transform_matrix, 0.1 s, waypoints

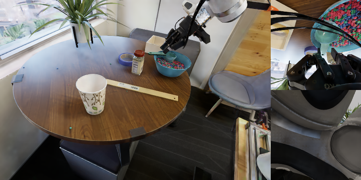R 613 -127 93, 47 40 -79, -65 76 0, 36. Camera 422 506 390, 33 -67 -66, -85 -52 10
matrix: -0.597 -0.652 0.469 0.613 -0.514 0.759 0.400 -0.127 -0.616 -0.002 -0.787 0.093; gripper: 0.036

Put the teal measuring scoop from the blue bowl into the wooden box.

matrix: -0.597 -0.650 0.470 0.612 -0.515 0.760 0.397 -0.127 -0.615 -0.005 -0.788 0.092
